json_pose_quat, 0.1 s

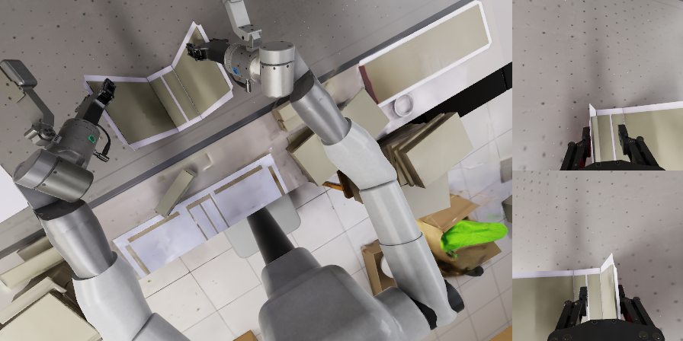R 712 -61 209, 58 32 -75, 1 -92 -38, 34. L 715 178 210, 59 -30 -75, 2 -92 39, 35. Camera 522 8 810, -23 -9 -97, -44 -88 19
{"right": {"position": [0.712, -0.061, 0.209], "rotation": [0.187, -0.934, 0.057, -0.298], "gripper": 0.034}, "left": {"position": [0.715, 0.178, 0.210], "rotation": [0.184, 0.933, 0.069, 0.302], "gripper": 0.035}}

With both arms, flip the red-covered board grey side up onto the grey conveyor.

{"right": {"position": [0.688, -0.058, 0.210], "rotation": [0.200, -0.930, 0.059, -0.302], "gripper": 0.045}, "left": {"position": [0.690, 0.176, 0.210], "rotation": [0.194, 0.930, 0.067, 0.305], "gripper": 0.045}}
